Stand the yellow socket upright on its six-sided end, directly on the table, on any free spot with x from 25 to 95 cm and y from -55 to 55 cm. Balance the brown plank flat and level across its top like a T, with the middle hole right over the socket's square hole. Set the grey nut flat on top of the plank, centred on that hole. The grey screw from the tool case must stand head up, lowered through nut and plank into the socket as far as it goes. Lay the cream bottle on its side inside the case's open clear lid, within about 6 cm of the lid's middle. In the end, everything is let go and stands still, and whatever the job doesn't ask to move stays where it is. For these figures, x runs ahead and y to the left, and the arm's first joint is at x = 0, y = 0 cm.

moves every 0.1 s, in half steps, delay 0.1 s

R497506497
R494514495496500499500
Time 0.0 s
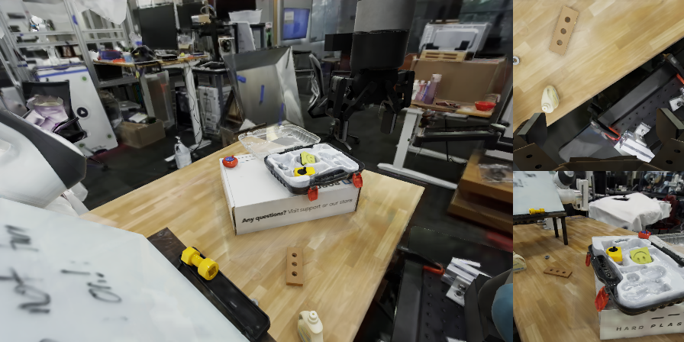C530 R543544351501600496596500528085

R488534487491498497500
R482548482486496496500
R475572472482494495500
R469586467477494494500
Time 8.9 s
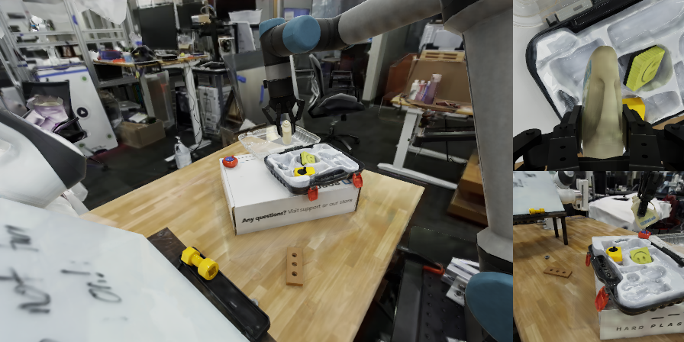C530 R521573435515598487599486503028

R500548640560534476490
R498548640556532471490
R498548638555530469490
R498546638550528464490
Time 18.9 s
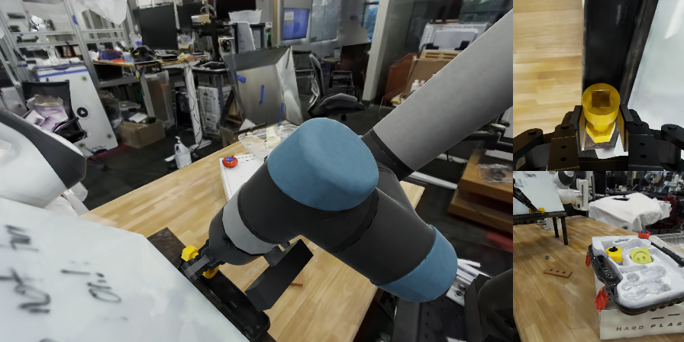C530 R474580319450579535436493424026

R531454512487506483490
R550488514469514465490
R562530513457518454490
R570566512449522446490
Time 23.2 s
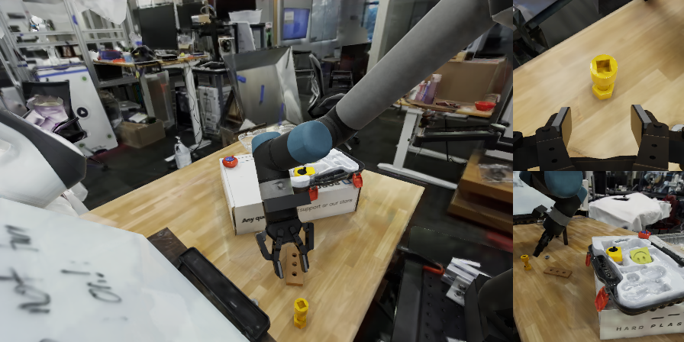C530 R514617341512582444402500479050

R516514575565536508500
R516512566559534503506
R514510561554530500500
R512506547543526498505
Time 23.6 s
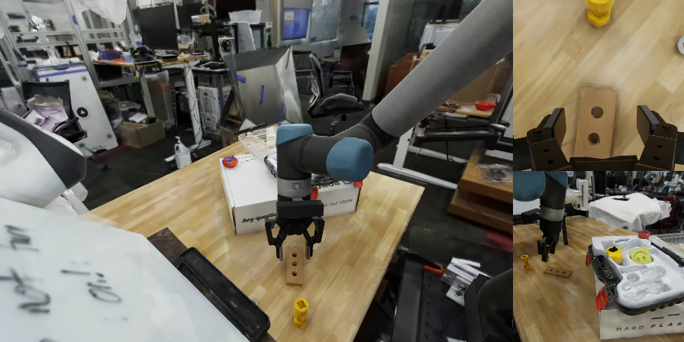C530 R517620353500597477400500501058

R510506539537522497500
R507502525522514498500
R505502515516508497500
R502500506506502498500
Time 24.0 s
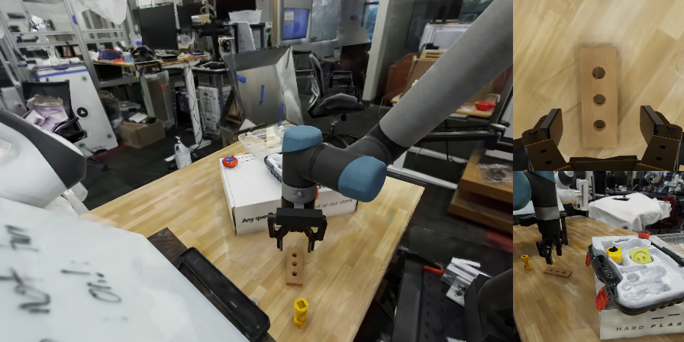C530 R518621360499600498401500514061

hold
hold
hold
hold
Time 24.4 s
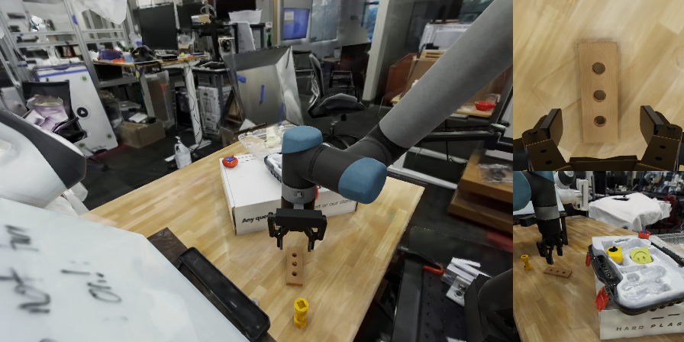C530 R518621360500600500401500514061

R502504499
R502510499
R502522499
R500530500
R499540498
R499546498
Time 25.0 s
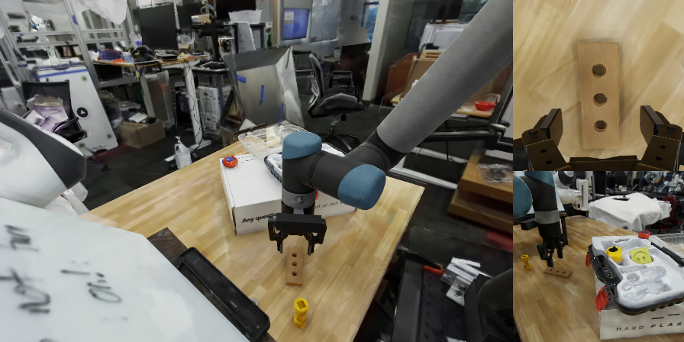C530 R518625360500600500401500514061

R501548498
R502544499
R502534499
R502528499
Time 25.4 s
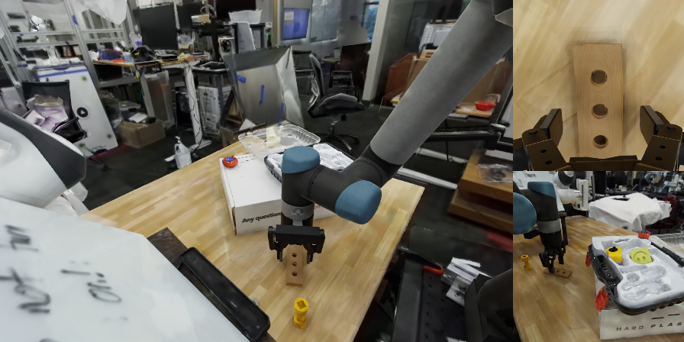C530 R518632360500600500401500514061

R502518499
R502514499
R502506499
hold
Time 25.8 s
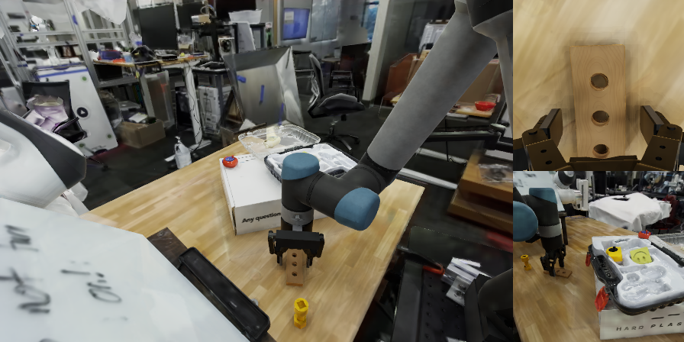C530 R518636360500600500401500514061

hold
hold
R500500500500500500460
R500500500500500500460
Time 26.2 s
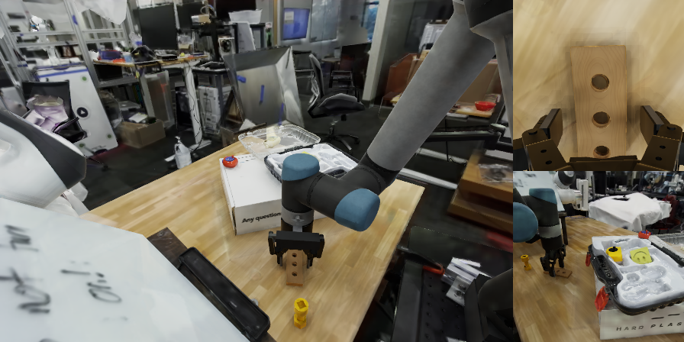C530 R518636360500600500401500514061

R500500500500500500460
R500500500500500500460
R500500500500500500463
R500500500500500500463
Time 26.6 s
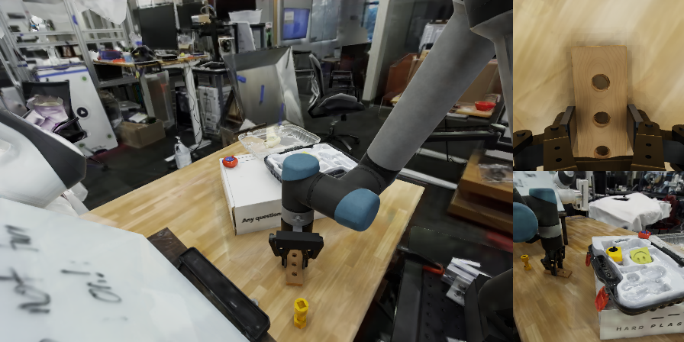C530 R518636360500600500401500514038

R500500500500500500463
hold
R500496500
R500490500
R500478500
R500468500
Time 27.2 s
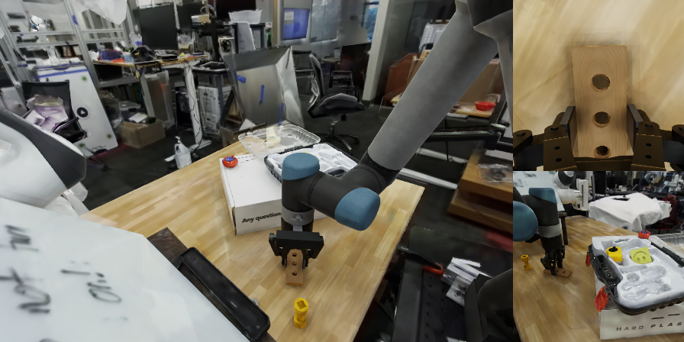C530 R519635360500600500401500514038

R502448493502496499490
R504434484502492501490
R512420450501472502490
R522418420501454502490
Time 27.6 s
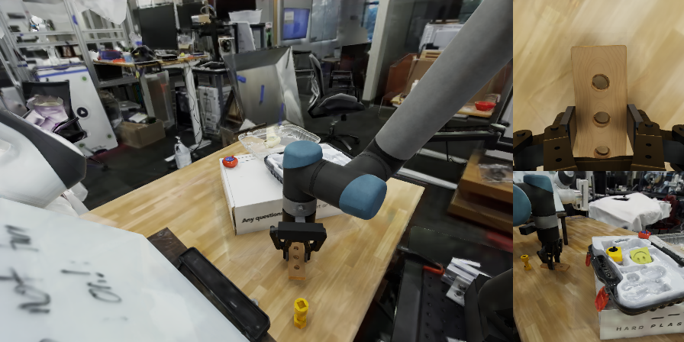C530 R519626358500600500401500510038

R527426402500444500490
R528440404500446500490
R523462418500456500490
R521476429500462500490
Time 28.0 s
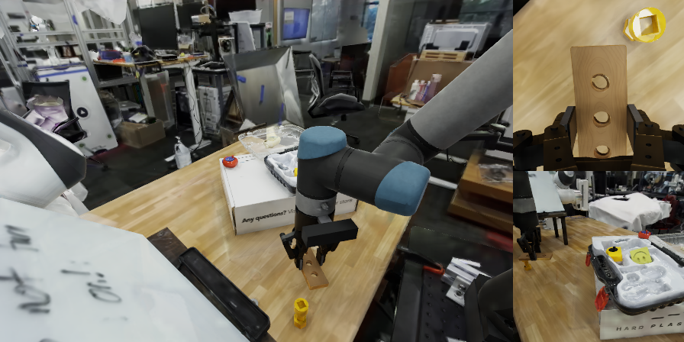C530 R524614342500600500402500479038

R513490452500474500490
R509494468500482500490
R504498486501492502490
R500498494
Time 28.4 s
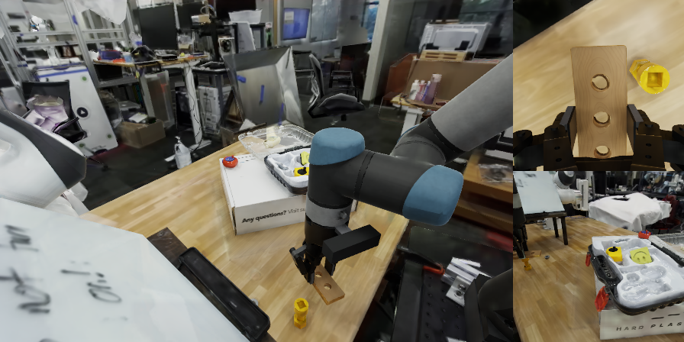C530 R527613334500600500407500464038

hold
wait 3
R494500495
R492500494
R483504486
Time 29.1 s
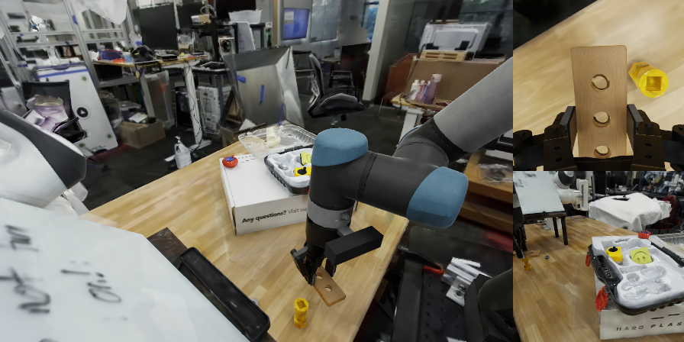C530 R527613333500600500407500463038

R478506483
R467512472
R461514468
R456520463
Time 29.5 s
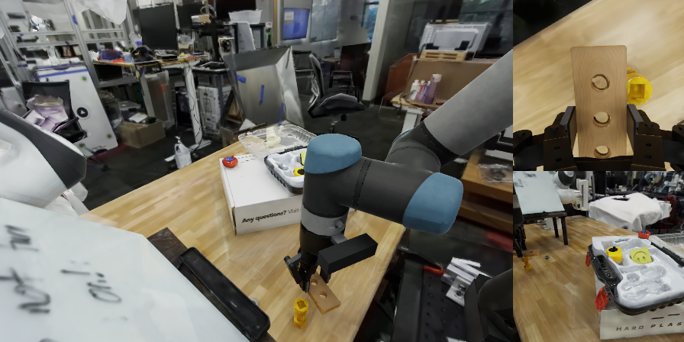C530 R522614329499600500407500463038

R456524465
R470524478
R487522491
R500516500
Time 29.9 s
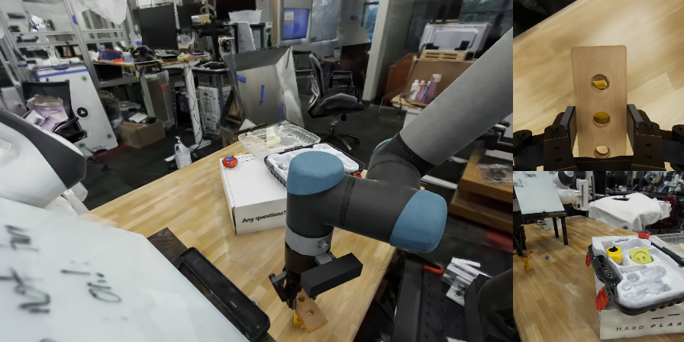C530 R516618324499600500407500463038

R500512500
R500506500
R500504500
hold
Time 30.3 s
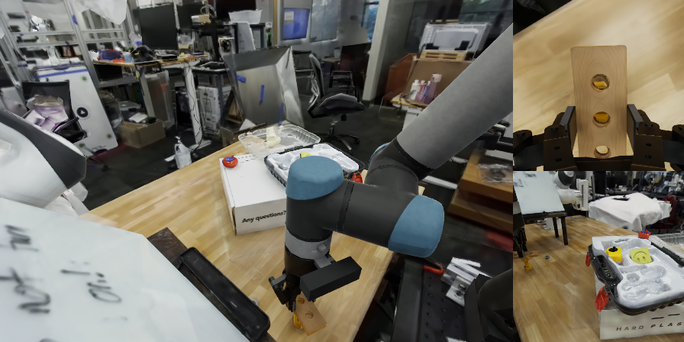C530 R516619324499600500407499463038

hold
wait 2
R500502500499500498520
R500500500499500498520
R500500500500500500520
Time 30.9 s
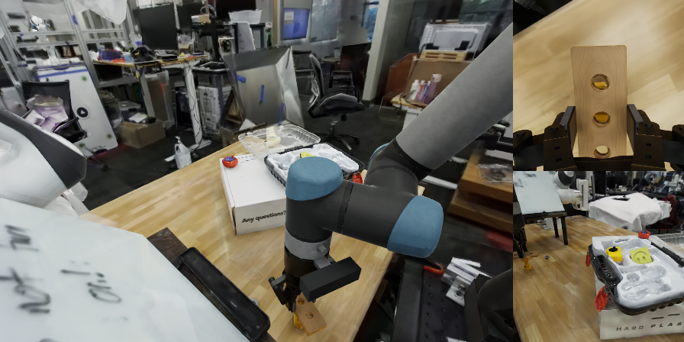C530 R516620324500600500407500463041

R500500500500500500514
hold
hold
hold
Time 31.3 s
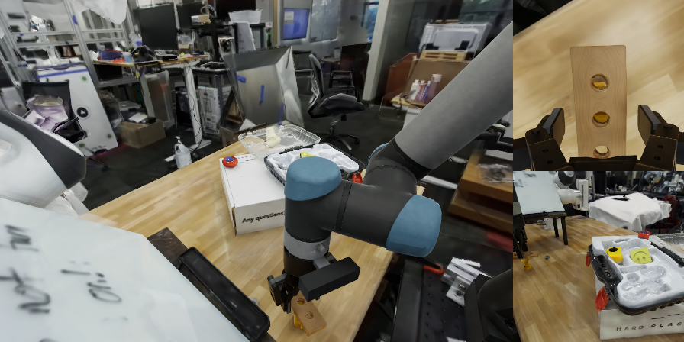C530 R516620324500600500407500463058

hold
R500494500
R500490500
R500476500
R498466501500498500500
R487456506501476502500
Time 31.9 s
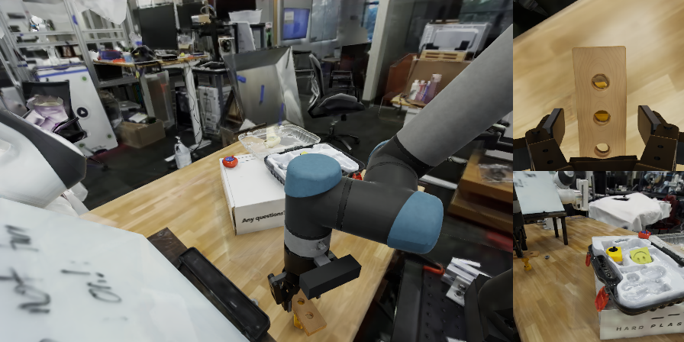C530 R516617324500600500407500463058

R474456512501456502500
R461470516501434502500
R455486518500426500500
R453498516500418500493
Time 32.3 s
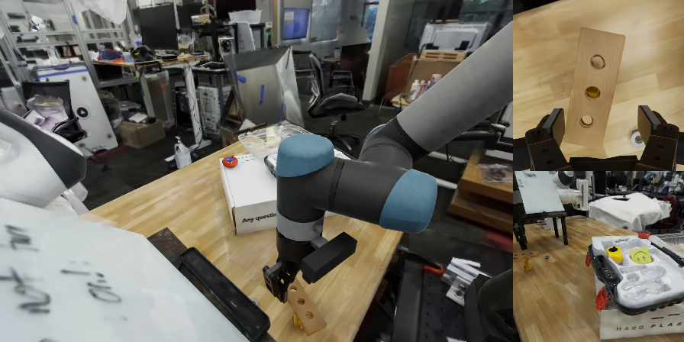C530 R512611326500600500421500439058

R455500518500418500493
R455504518500420500491
R455510518500420500500
R453518516500420500500
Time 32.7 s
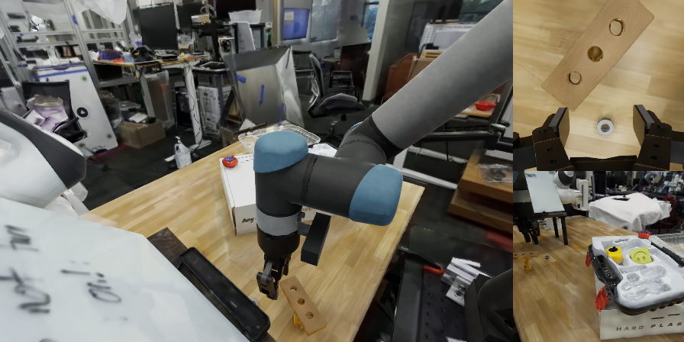C530 R505611329500600500455500411051

R455522516500418500500
R456528515500424500500
R460532514500430500500
R466532512500446500500
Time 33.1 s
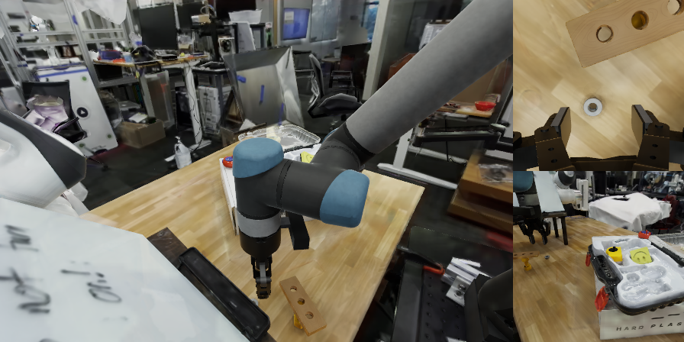C530 R496615332500600500509500400048

R472530511500454500500
R481522508500470500500
R489516503500478500500
R494506502500492500500
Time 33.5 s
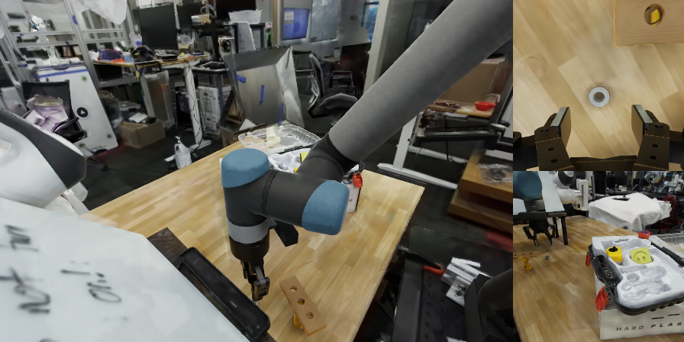C530 R491620334500600500535500406048

R496502499
hold
hold
hold
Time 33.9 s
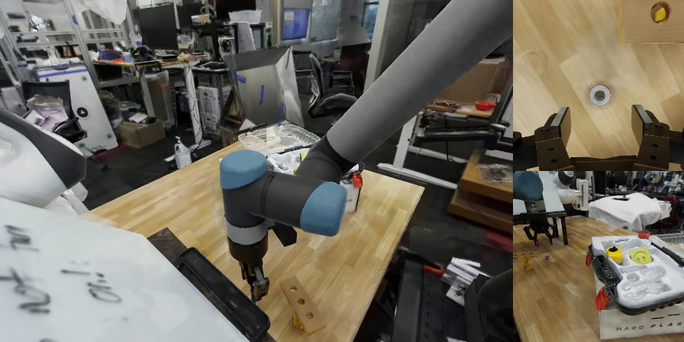C530 R491621334500600500537500407048

hold
R500506500
R500510500
R500522500
R500530500
R502542499
R502548499
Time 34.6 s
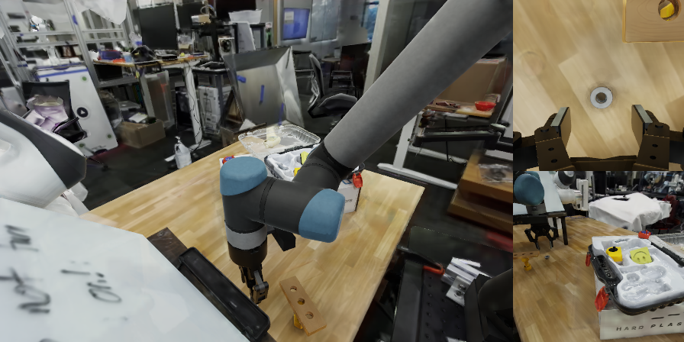C530 R490624334500600500537500407048

R504550499
R504546499
R504536499
R502528499
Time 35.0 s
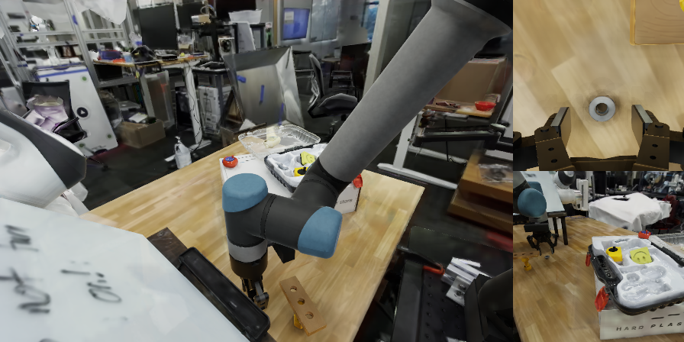C530 R490632334500600500537500407048

R502518499
R502514499
R502506499
R502504499
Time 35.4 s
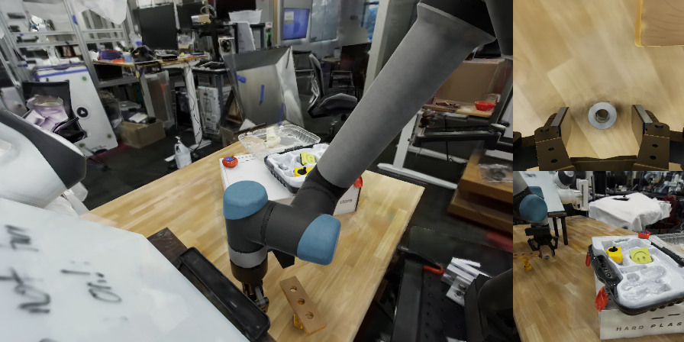C530 R490636334500600500537500407048

hold
hold
R502500499500500500460
R502500499500500500460
